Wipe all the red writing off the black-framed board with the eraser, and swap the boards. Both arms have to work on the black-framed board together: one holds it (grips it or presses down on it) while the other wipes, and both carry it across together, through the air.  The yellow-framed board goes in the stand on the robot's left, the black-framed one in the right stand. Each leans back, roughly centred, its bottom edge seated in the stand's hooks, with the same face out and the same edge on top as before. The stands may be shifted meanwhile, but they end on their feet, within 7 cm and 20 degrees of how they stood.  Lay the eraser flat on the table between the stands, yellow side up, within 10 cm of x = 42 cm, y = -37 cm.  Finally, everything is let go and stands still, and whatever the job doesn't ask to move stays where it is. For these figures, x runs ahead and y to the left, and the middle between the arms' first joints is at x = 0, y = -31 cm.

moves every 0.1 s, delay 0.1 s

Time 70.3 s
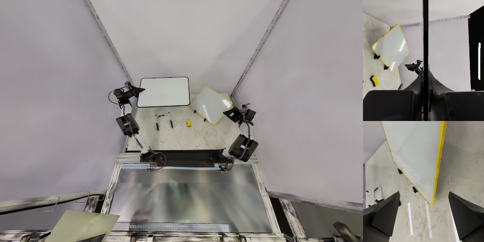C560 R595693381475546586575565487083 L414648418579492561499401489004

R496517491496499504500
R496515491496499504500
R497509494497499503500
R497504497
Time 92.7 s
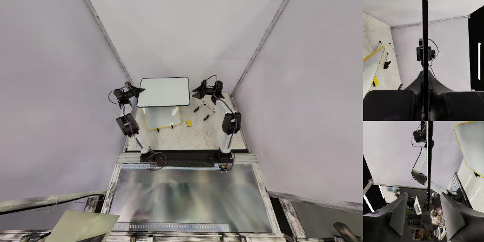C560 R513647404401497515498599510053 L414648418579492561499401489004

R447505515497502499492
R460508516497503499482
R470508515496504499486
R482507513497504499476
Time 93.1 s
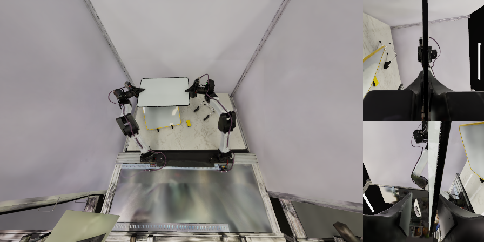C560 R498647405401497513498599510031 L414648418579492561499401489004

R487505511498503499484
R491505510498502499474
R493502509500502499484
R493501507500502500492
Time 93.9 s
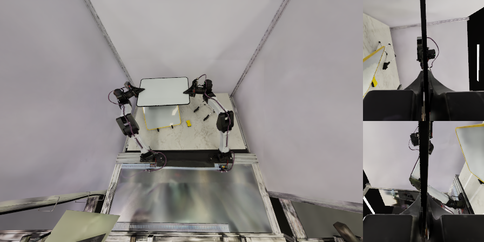C560 R496649407401498513500600508003 L414648418578492562498401490004

R497497503 L501501499
R506497502500504500498 L510501501501502500497
R514497501500505500498 L519502502501503500497
R528496499500507499498 L533504505501505499497
R540496496500508498498 L547505508501507498497
R542494493500508498498 L550505509501507498497
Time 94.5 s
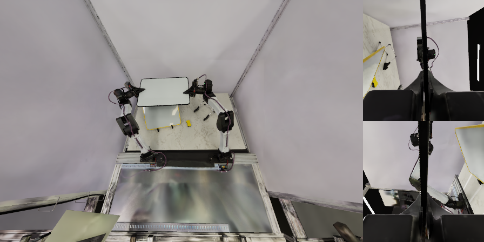C560 R500649407401499516500600508003 L417649419579492561498401490004

R545493490500507498498 L553504508500508498497
R543496487499505497498 L551507506500508498497
R546498487498506497498 L552510506499509498497
R534499487498504498498 L542510505499507498497
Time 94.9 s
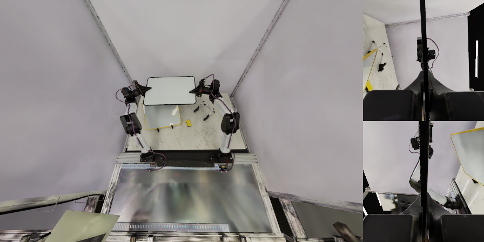C560 R511647407403500523502600509003 L429648422581490557495401489004

R535500485497503498498 L544511505499508499497
R537501485497503497498 L545513506499508499497
R543502485497505497498 L551515507498509498497
R535502485497503498498 L544514506498508499497
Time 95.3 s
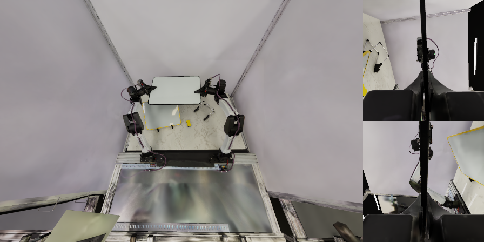C560 R521646406404502528504600509003 L440648423583488554493401489004

R536501483497502498498 L545512506499509499497
R536499483498502498498 L545510505500509499497
R542498482498504498498 L550509507500509499497
R534497481499502498498 L544507504501509499497
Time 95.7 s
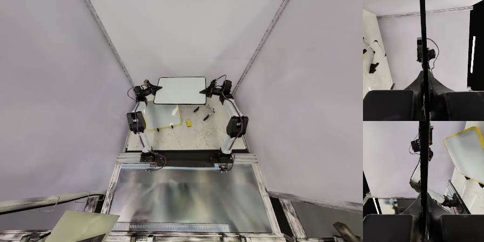C560 R533647405406505533507600506003 L453652426586488550490401492004

R535496480500502498498 L546505503501509499497
R535495481500502498498 L546505504501509499497
R541495480500503498498 L551505505501509499497
R533495480 L544504503502508499497
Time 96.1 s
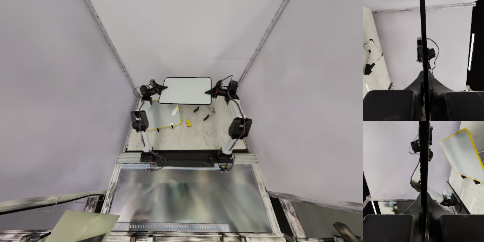C560 R542647404408507538509599505003 L463653428587487547488401493004

R532493478500500499498 L544503502502508499497
R531492476501499498498 L542501502503508499497
R537490475501499498498 L547500503503509499497
R529489475502498499498 L540499500504509499497
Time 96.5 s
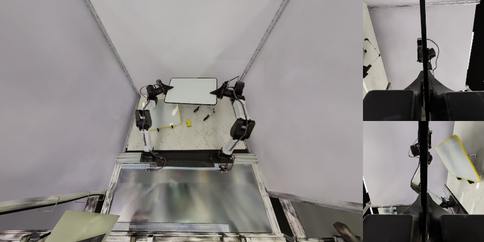C560 R553647403411510545512599502003 L475655431589486543486401496004

R530491475502498500498 L542500499503509499497
R529494475502497500498 L541503501503508499497
R535492474502498500498 L547502502503509499497
R527492476503496501498 L539500499503508499497
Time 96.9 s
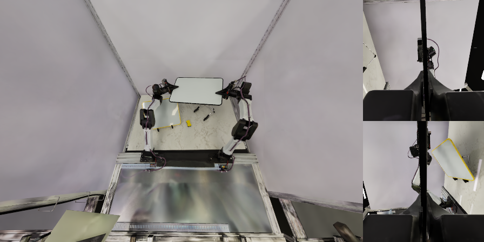C560 R564645401415514551516599500003 L489656432591483538484401497004

R528497478502496502498 L539503500503507499497
R529501480501496502498 L540507502502507499497
R528500481501496503498 L538506503502507499497
R526500479501496504498 L536503502502506499497
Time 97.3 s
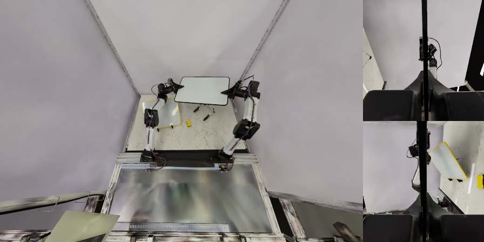C560 R573643399417517554520598501003 L499657433593482533482402497004

R521501478500496505498 L531501500502505499497
R511498480501495506498 L519496500503503499540
R502497482501494507498 L509494500504502499540
R496497483500494508498 L502494500505501499540
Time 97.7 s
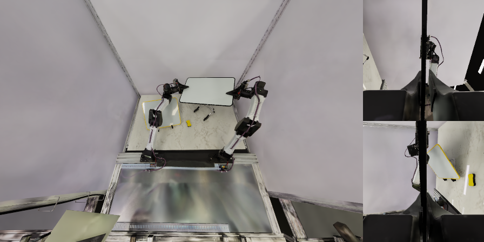C560 R582645398420520556524597500003 L509659434594482529482402500026

R495492484501494510498 L500497500504500500510
R495490485501494510498 L500498500504500500505
R495490486501494510498 L500498500504500500500
R495489487501494510498 L500498500504500500500
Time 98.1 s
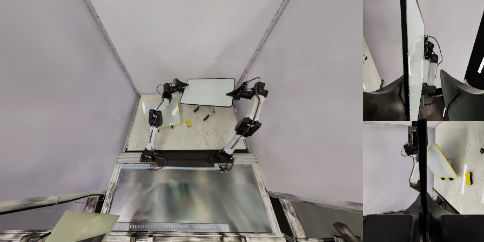C560 R582646397419521555526597500003 L509658434594482528481402500051

R495488489501495510498 L500498500504500500500
R495488492502495510498 L490502497503500500500
R495487493502496509498 L479505493
R496488495502496508498 L470509490
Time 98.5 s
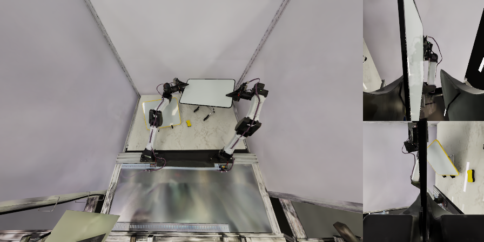C560 R581646395418520553523597499003 L509658433594481528481402497051

R496489496502497508498 L465506488
R497488496503497507498 L464494486
R497487497504497507498 L470488484503501499500
R497483496505497506498 L480489482502503500500
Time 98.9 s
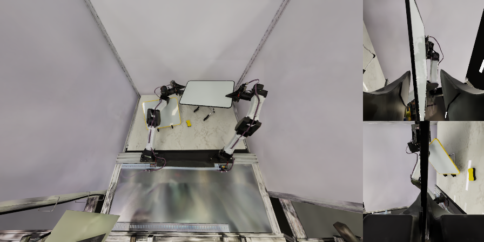C560 R581648395417520553522598497003 L499663433593481530481402496051

R497483496505497505498 L486493483501503500505
R497486496504498504498 L487498486499503501505
R498487496504498504498 L486501488497503501500
R498488496503498503498 L485501490497502501500
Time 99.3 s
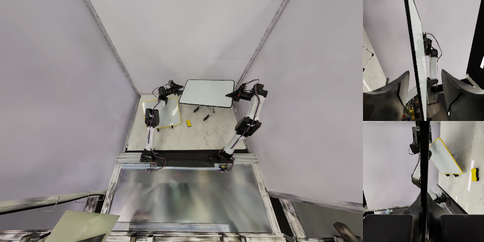C560 R581647395417518552520598498003 L497661431593479529480402493055

R497489495503498503498 L484500490497502501500
R497489495503498503498 L485499489497502501500
R497491496503498503498 L489498489497502501500
R498492496502498503498 L492497490497502501500
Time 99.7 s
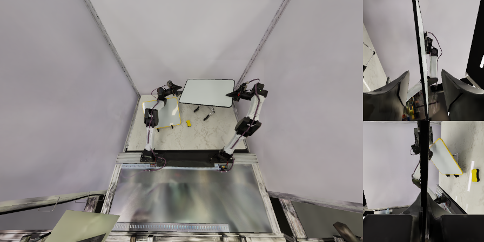C560 R581646395417517552520598499003 L494662430593479529480402494055

R498492496502498503498 L494497490497502501500
R497492496502498503498 L495498491496502501500
R498494497502498503498 L495499492496502501500
R498495497502498503498 L495499492496502501500
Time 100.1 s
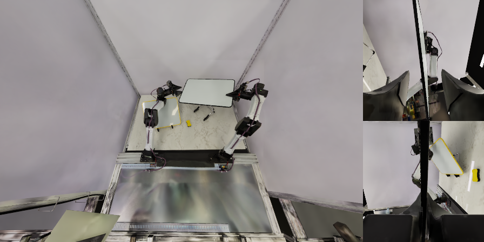C560 R581645395416517552520598499003 L493662430593479528480402493055

R498495497502498503498 L495498494497502501500
R498495497502498503498 L496499496
R498495497502498503498 L498501499
R498495498502498503498 L500504500
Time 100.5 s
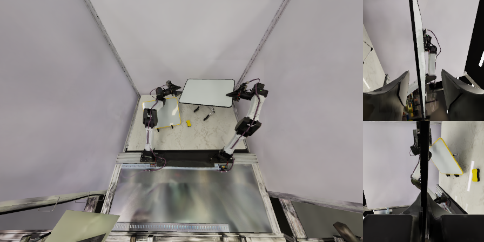C560 R580645395416517552520598500003 L492660428594479527480402495055

R498495498502498503498 L501505501
R499494498502499503498 L501504502
R499494498501499503498 L501503502
R498494498501498503498 L501503502
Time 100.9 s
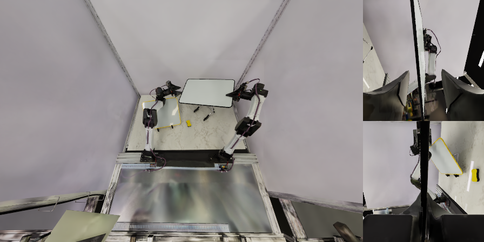C560 R581645394416517552520598500003 L492661427594480527480402496055

R498494498501498504498 L501502502
R498494498501499504498 L501502502
R499495499501499503498 L501502501
R499496498501498503498 L501502501
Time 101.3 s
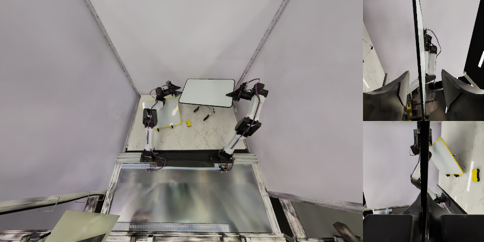C560 R580645394416517552520598500003 L492661428594480527480402496055

R498495497501498503498
R498495497501498503498
R499497499501498503498
R499497499501499503498
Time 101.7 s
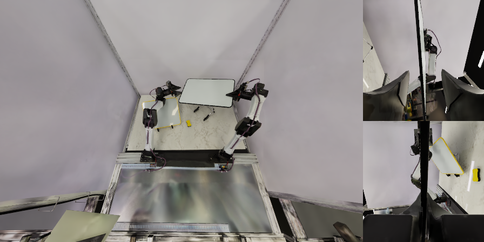C560 R580644394416517552520598500003 L492661428594480527480402496055

R499497499502499503498
R500497500502499503498
R499497499501499503498
R498495498501498503498
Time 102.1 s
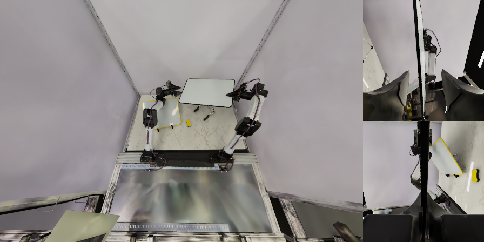C560 R581645395416517552520598501003 L492661428594480527480402496055

R498495497501498503498
R498495497501498503498
R498494497501498503498
R498494498501498503498
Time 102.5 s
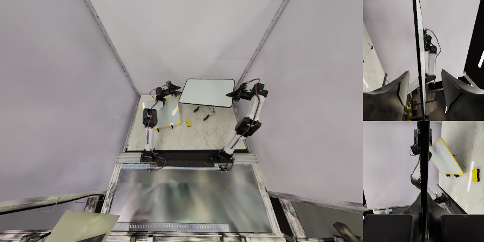C560 R580645394416517552520598500003 L492661428594480527480402496055

R499494498502498503498
R499494499502499503498
R499495499502499503498
R499496500502499503498
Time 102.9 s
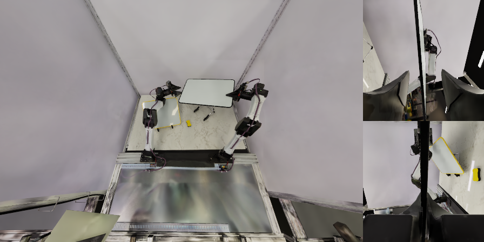C560 R580645394416517552520598500003 L492661428594480527480402496055

R499496499501498503498
R499496498501498503498
R498496497501498503498
R499496498501499503498
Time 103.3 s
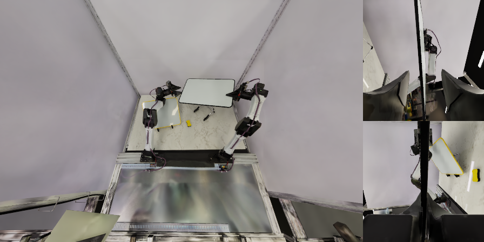C560 R580645394416517552520598500003 L492661428594480527480402496055

R499496499501499503498
R499496499502499503498
R499496498501498503498
R498496498501498503498
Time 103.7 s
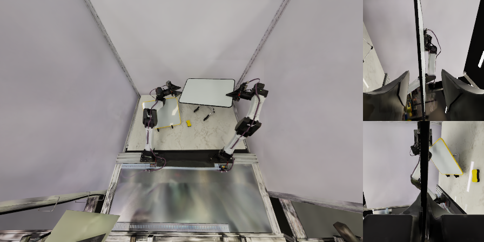C560 R581645395416517552520598500003 L492661428594480527480402496055

R498494497501498503498
R499494498502499503498
R499494498502499503498
R500500497504500501498 L495504495501495504500
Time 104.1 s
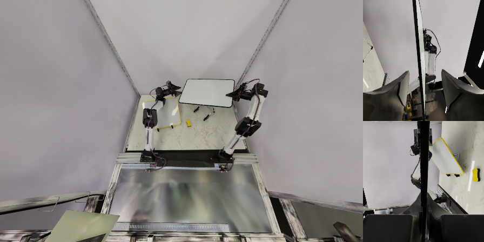C560 R581645395416517552520598500003 L492661428594480527480402497055

R502506494505501499498 L491507488503490508500
R503512492506503497498 L486511480504485513500
R504512491509504495498 L480501473508482517500
R504513492511505493498 L476490469513481520500
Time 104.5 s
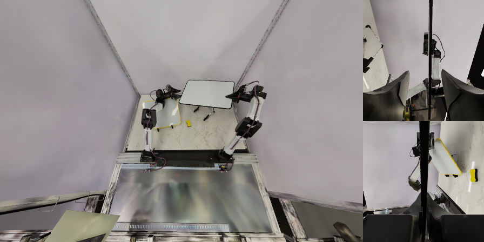C560 R581650394417516553519598500003 L491670425593489535488401502055

R505514495512506492498 L474492469514481521500
R506517499512507492498 L474504469512482523500
R507520501511508491498 L476519469508482525500
R509522504511508491498 L476529468505483526496
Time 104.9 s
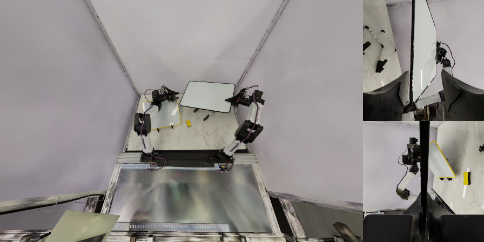C560 R581656390420515558522597506003 L484667416586500550506401490055

R510522505511509490498 L475531466503484527500
R511524507511510490498 L475529464504486527500
R511525507511511490498 L475528462504487528500
R512525508511512489498 L476530460503488528500
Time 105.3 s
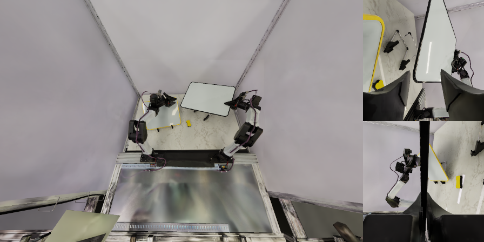C560 R582663388422512562525596512003 L477674407574518564531405492052

R513525510512513489498 L476533459502489528500
R513516512510512489498 L484526469501493521500
R514517514510513489498 L484528469501494521500
R515517515510514489498 L482530468500493522500
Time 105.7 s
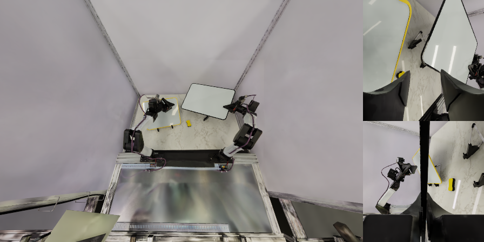C560 R583670387425510565527595517003 L470680398560532573552414495052

R514517514509514490498 L485527470500495519500
R515520515508515490498 L484525467500495520495
R517520518510517489498 L481524468502494521495
R517517518509517489498 L483525470500496518500
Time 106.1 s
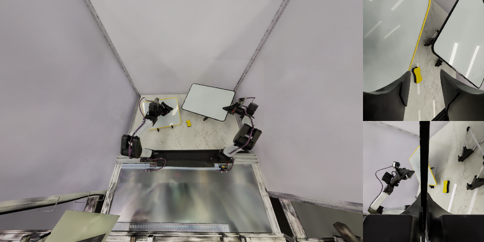C560 R583676386426508567530593523003 L466686390549542577566425499049

R518520519509519490498 L481528468500495520500
R520519522510520489498 L478528469500495521500
R520518523509521490498 L481528471500496519500
R522520525509523490498 L479529468499496520500
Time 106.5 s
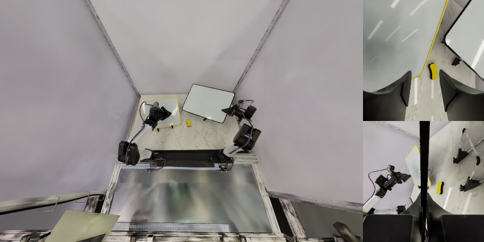C560 R582681385427505568534589529003 L460694381534550580579439504048

R524522528510524490498 L476529469500495522500
R524522528509524491498 L479528471499496519500
R526524530509525492498 L476530469499496521500
R526523530509526493498 L473531470499495521500
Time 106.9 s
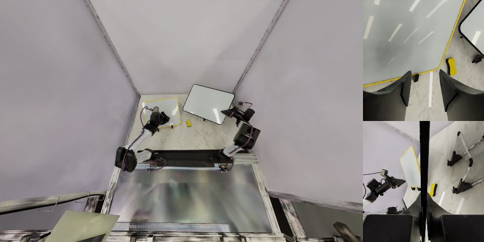C560 R583685385429503570538586534003 L456699375523553581587451508048

R526519530509526493498 L476530471499496520500
R525513529508525494498 L473531469498496521500
R525505528506524495498 L471531469498495522500
R524501527505523496498 L472531470498495520500
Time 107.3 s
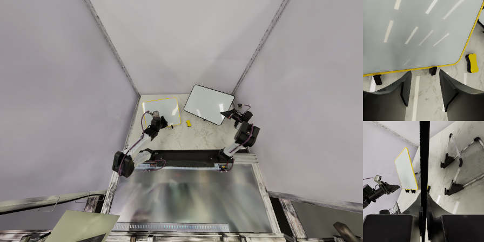C560 R583690386432502573542583536003 L450705367510556582593466512048

R523502526504522497498 L472531470498495520500
R523503525503522498498 L473529473498495518500
R523504525503522498498 L475527475498496517500
R522504524502521498498 L477525478498497515500
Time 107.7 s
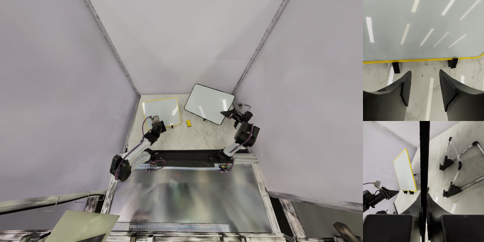C560 R584690386433501574543582538003 L444712360498557582597481516048

R521502524502520498498 L481520483498498513500
R520499522502518498498 L483518485498498511500
R518499519502516498498 L486516486498499510500
R516499517501514499498 L487517486497499509500
